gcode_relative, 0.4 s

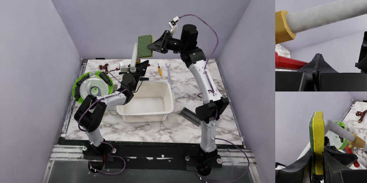R 452 37 436, 37 92 -7, 56 -29 -77, 13. L 456 61 313, 95 -20 23, -25 -11 96, 0. Camera -162 30 974, 53 8 -85, 10 -99 -3

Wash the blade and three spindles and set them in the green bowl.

T1 G91 G1 X0.0 Y0.0 Z0.2 A0.0 B-0.1 C-0.1 S0.0
T2 G91 G1 X-1.3 Y-10.4 Z-11.7 A-0.1 B0.8 C0.1 S0.0
